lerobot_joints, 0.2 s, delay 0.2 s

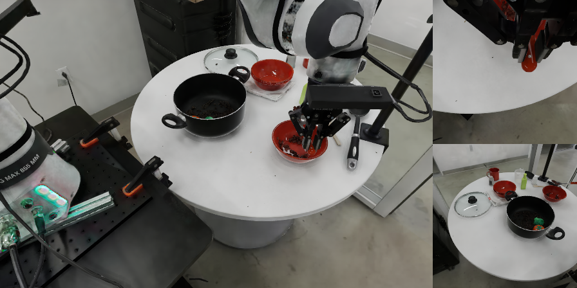R joints -38 37 6 -109 -26 137 -52, 481 -346 167, -22 -15 -96, 65 -76 -3, 16. Camera 65 -463 625, 45 47 -76, 69 -72 -4
{"j1.pos": -38.0, "j2.pos": 36.7, "j3.pos": 6.4, "j4.pos": -109.3, "j5.pos": -26.3, "j6.pos": 137.0, "j7.pos": -52.2, "grip.pos": 19}

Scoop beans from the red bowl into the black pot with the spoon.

{"j1.pos": -39.6, "j2.pos": 34.9, "j3.pos": 7.8, "j4.pos": -111.4, "j5.pos": -24.1, "j6.pos": 136.9, "j7.pos": -55.0, "grip.pos": 0}
